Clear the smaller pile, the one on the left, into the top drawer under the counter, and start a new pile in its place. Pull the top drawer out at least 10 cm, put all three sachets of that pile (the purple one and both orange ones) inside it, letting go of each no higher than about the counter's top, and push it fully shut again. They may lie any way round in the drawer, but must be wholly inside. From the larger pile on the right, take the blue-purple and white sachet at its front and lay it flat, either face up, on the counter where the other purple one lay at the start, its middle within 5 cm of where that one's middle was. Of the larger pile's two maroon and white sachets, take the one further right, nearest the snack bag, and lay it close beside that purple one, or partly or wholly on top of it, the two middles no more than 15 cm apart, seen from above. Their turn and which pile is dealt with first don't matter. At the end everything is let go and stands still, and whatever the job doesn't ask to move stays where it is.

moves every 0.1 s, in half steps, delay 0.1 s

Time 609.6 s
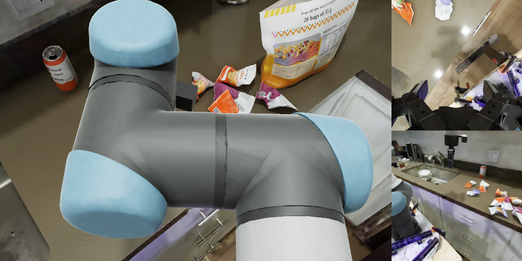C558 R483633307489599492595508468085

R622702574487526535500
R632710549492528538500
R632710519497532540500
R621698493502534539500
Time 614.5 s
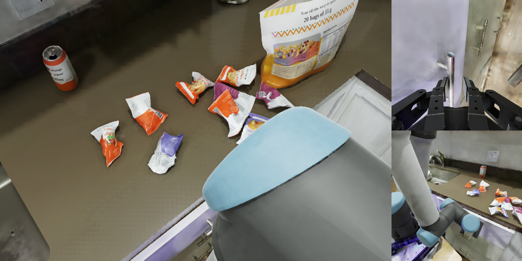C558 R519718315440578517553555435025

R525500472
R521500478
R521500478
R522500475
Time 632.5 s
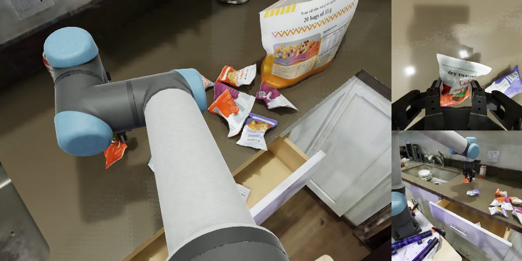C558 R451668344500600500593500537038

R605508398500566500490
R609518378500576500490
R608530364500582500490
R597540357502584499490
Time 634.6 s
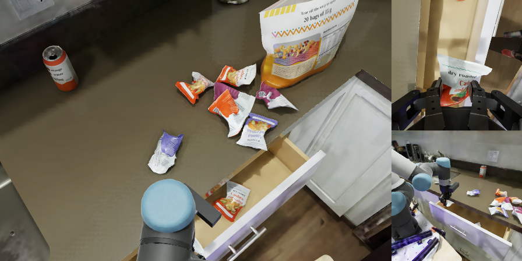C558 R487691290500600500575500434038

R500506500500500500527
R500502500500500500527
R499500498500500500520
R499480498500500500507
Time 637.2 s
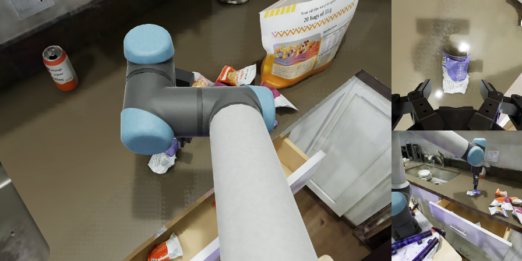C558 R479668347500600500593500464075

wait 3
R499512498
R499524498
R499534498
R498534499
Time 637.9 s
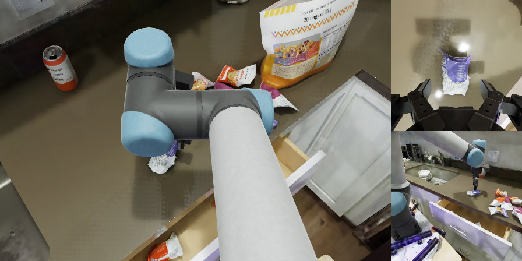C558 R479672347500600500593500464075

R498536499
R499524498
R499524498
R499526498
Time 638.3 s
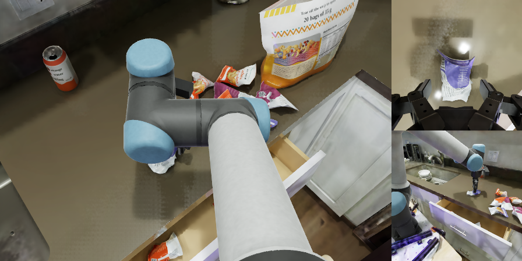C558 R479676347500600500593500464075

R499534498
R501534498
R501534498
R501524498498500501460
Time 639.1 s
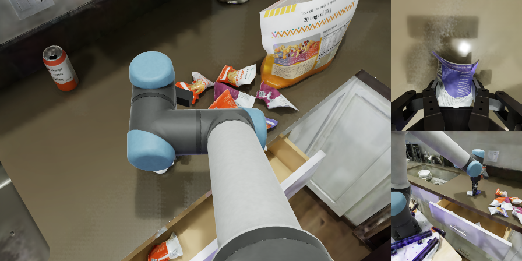C558 R478683347500600500594500465046

R502500499500500500460
R502500499500502500460
hold
R502480499
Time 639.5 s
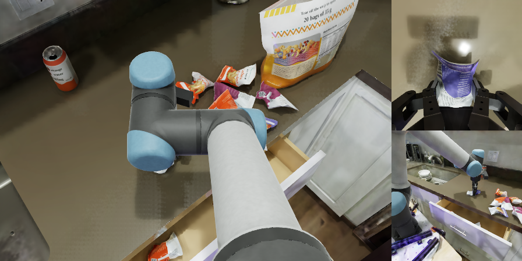C558 R478683347500600500593500464046

R501460498
R511436487500506500490
R522428473500514500490
R528436465500520500490
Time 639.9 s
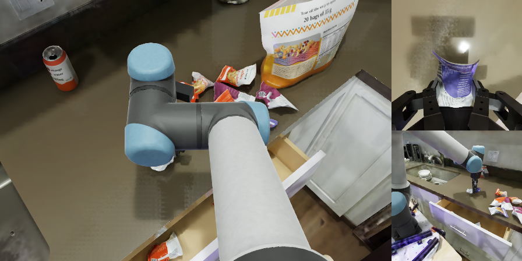C558 R480674345500600500592500461046

R528452465500520500490
R517476479502512499490
R510490491
hold
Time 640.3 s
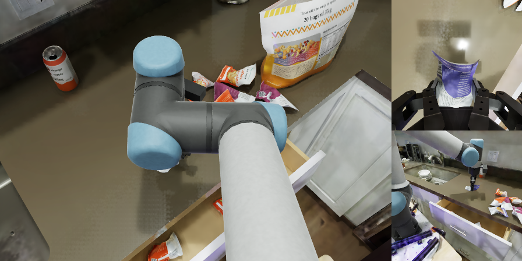C558 R483669340500600500589500453046

hold
hold
R517504485500506500490
R556518449500518500490
R599540400500534500490
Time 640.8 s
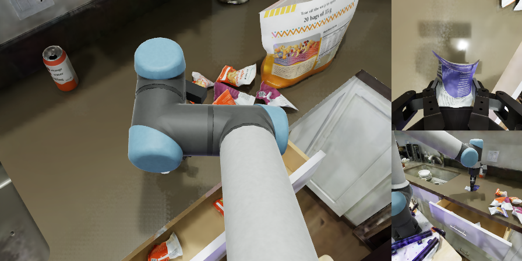C558 R486670337500600500587500450046

R621560361500546500490
R610570345500550500490
R581568359500546500490
R547548402500532500490
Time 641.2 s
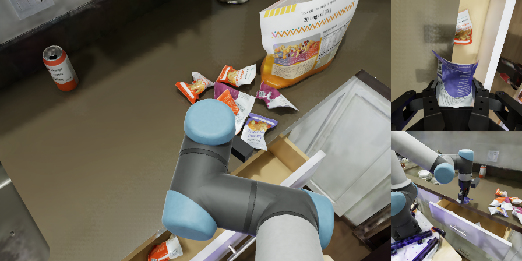C558 R506682311500600500569500427046

R521524455500516500490
R506504490
hold
hold
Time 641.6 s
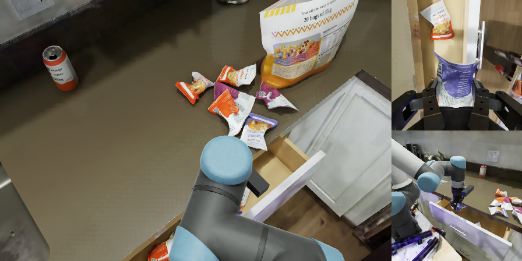C558 R508685305500600499563500423046

hold
R501510502
R501524502
R500528500
R500528500
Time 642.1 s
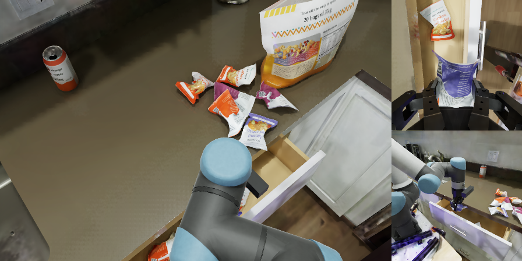C558 R508688306500600500563500423046

R500528500
R500528500
R499516498500500500521
R499506498500500500521
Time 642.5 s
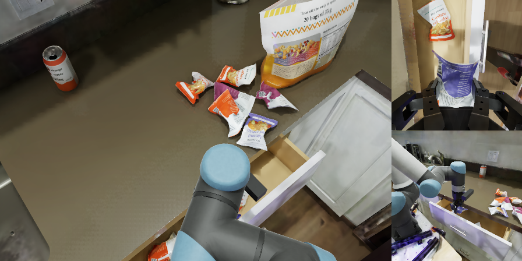C558 R509692306500600500563500423046

R499502498500500500521
R499500498500500500514
R506474500
R513446501501502502500
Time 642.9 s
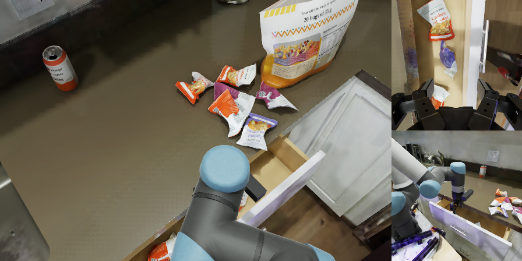C558 R509691305500600500563500423067

R548422507501516512507
R576420512502528522507
R600420518504534528513
R600422518504534528507
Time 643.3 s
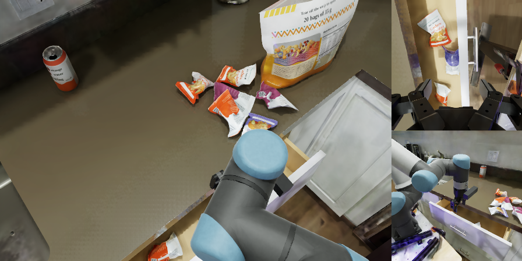C558 R520677307489599501552507415074

R589432515503528524510
R574442513501524520505
R541468507503512510500
R518484503501506504500
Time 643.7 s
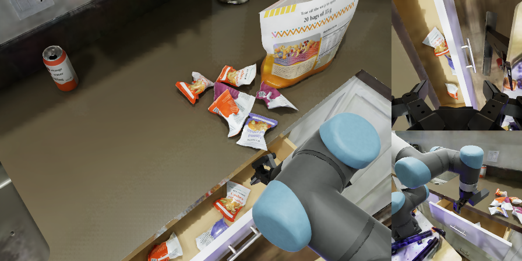C558 R533668309477597505538514408085

hold
hold
hold
hold
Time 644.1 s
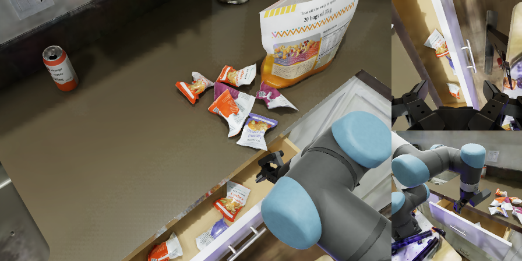C558 R534666309476597506536514408085

R502512501500506506500
R507546502500526521500
R514586504499552542500
R518614505501576562500
R521618509504592574500
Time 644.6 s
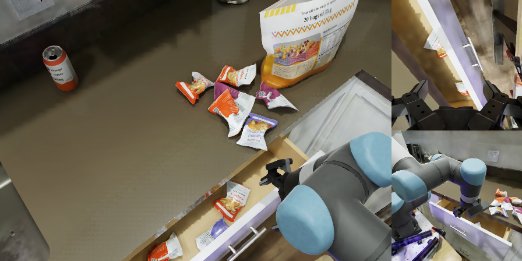C558 R536679310458590514507519402085

R525608510506602581500
R532584510508604581500
R536558509510596574500
R535534507510578557500
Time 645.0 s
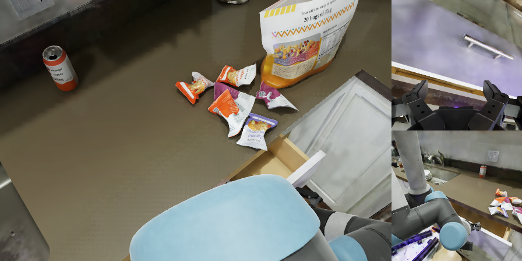C558 R540694312440565547446512416085

R524518506506550538500
R513506503503522518500
R502502501499506504500
hold
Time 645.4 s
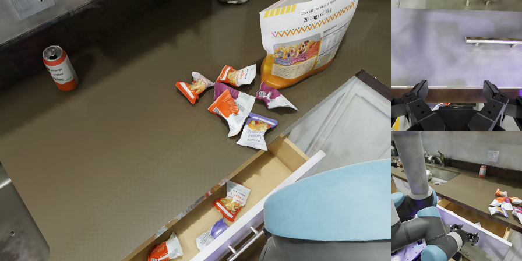C558 R545697313445550567423500436085

hold
hold
hold
R493508506
R489518511
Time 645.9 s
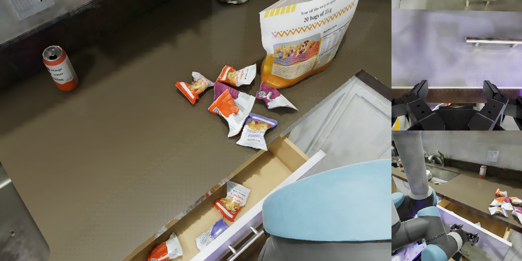C558 R544698313445550567423500436085

R486524516
R486524516
R484524517
R484524517
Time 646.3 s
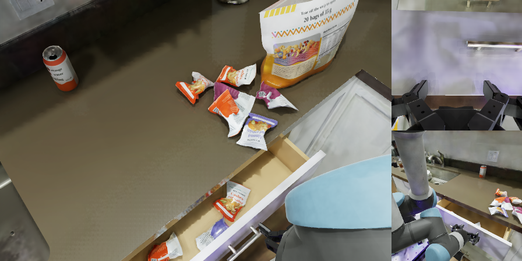C558 R542702316445551567423500436085

R481516520
R480506524
R476500525
R476500525
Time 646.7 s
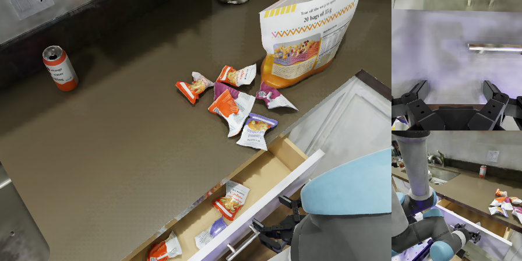C558 R539704320445551567423500436085

R476500525
R477500523
R477500523
R477502523
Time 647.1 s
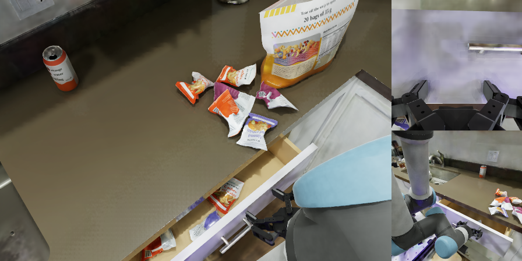C558 R535704324445551567423500436085

R476502525
R476500525
R474500526
R477500523
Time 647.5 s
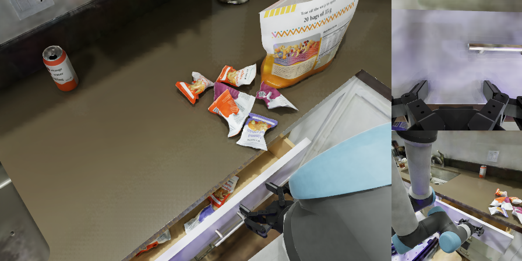C558 R532704328445551567423500436085

R479500522
R480500524
R476500527
R476500527
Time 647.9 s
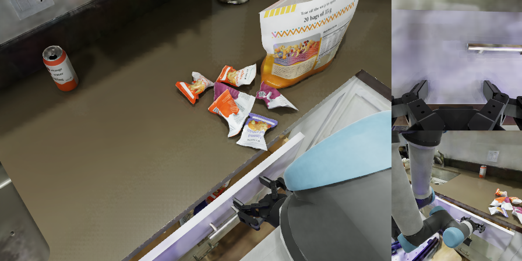C558 R528704333445551567423500437085

R476500525
R479500522
R484506519
R488512516
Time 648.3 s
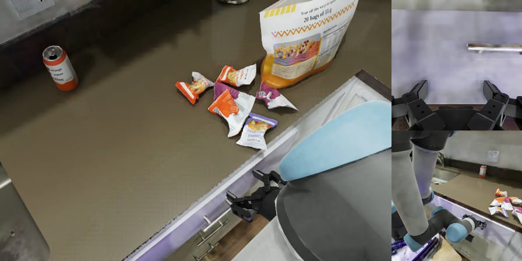C558 R525704336445551567423500437085

R489514513
R489512511
R490510509
R492510508
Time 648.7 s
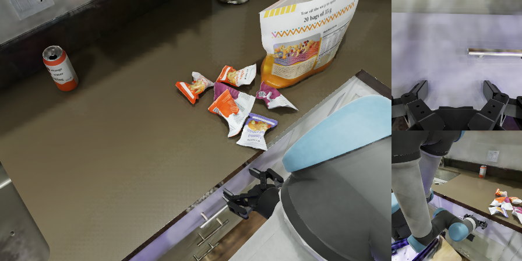C558 R523706339445551567423500437085

R494508508
R494508508
R493508506
R493508506
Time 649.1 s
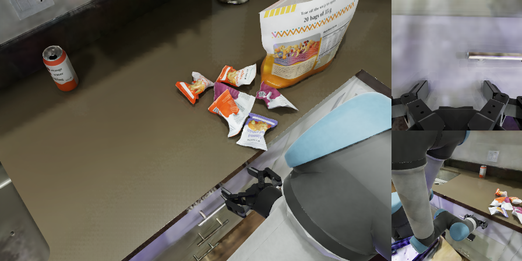C558 R522708340445550567423500437085

R500500500
R500500500
R509486489
R506490492
